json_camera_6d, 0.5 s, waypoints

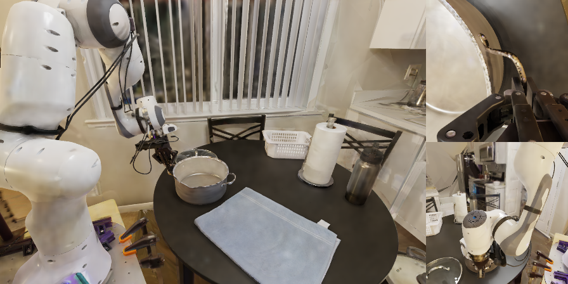R -207 125 989, 23 91 35, -93 10 36, 10. Camera 628, 1 -90 -43
{"arm": {"position": [-0.207, 0.125, 0.989], "rotation": [-0.291, 0.404, -0.867, -0.928, 0.100, 0.358], "gripper": 0.010}}

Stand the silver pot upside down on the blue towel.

{"arm": {"position": [-0.201, 0.119, 0.992], "rotation": [-0.302, 0.405, -0.863, -0.882, 0.225, 0.414], "gripper": 0.028}}
